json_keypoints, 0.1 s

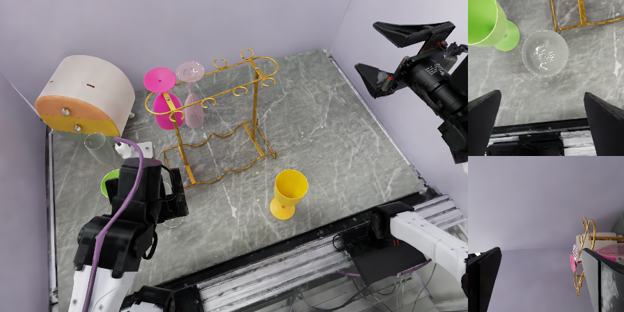R 280 -266 451, 100 8 -1, -1 1 -100, 91. L 202 235 225, 69 -7 -72, -12 -99 -1, 90. Camera -85 147 833, 49 -16 -86, -32 -95 0
{"right": {"points": [160.6, -275.9, 452.5, 281.0, -266.1, 506.4, 279.4, -265.4, 395.4]}, "left": {"points": [119.4, 244.1, 311.6, 195.4, 180.4, 224.3, 208.2, 290.2, 225.4]}}

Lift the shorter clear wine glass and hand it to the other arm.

{"right": {"points": [160.7, -275.9, 452.3, 281.0, -266.1, 506.5, 279.4, -265.4, 394.9]}, "left": {"points": [125.5, 243.2, 302.9, 201.6, 178.5, 216.1, 214.8, 289.3, 216.8]}}
